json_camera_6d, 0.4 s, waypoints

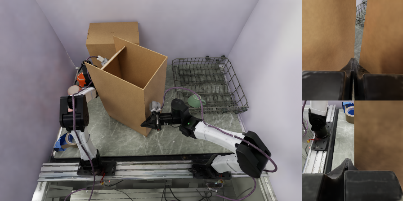R -39 116 807, -99 10 11, -2 -83 56, 0. L -173 -165 999, 85 -45 29, 53 70 -48, 0. Camera 956, 0 -55 -83
{"right": {"position": [-0.039, 0.116, 0.807], "rotation": [-0.148, -0.554, -0.819, -0.021, -0.826, 0.563], "gripper": 0.000}, "left": {"position": [-0.173, -0.165, 0.999], "rotation": [-0.010, -0.555, -0.832, 0.530, 0.703, -0.475], "gripper": 0.000}}

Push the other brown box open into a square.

{"right": {"position": [-0.015, 0.123, 0.801], "rotation": [-0.166, -0.571, -0.804, -0.033, -0.812, 0.583], "gripper": 0.000}, "left": {"position": [-0.193, -0.170, 0.996], "rotation": [-0.010, -0.589, -0.808, 0.547, 0.673, -0.497], "gripper": 0.015}}
